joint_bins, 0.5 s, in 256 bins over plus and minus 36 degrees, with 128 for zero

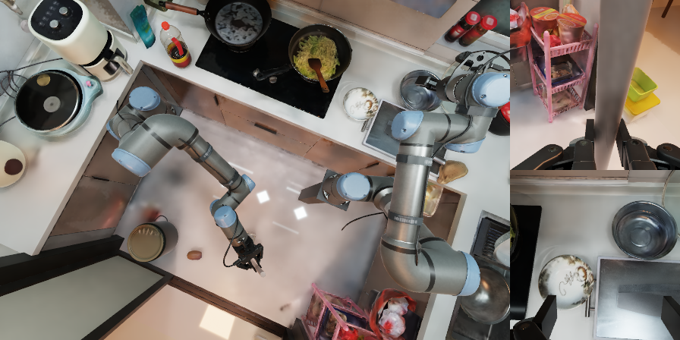R joints -71 -53 -111 -76 81 15, 376 -546 1246, 51 1 -86, 1 -100 0, 88. L joints 161 -134 -88 8 74 -2, -470 -252 951, -51 -66 -55, -84 51 18, 21. Camera -243 -147 2030, 14 6 -99, 40 -92 0

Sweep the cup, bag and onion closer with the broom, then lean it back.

128 128 128 128 128 128 255 152 126 133 121 110 146 0
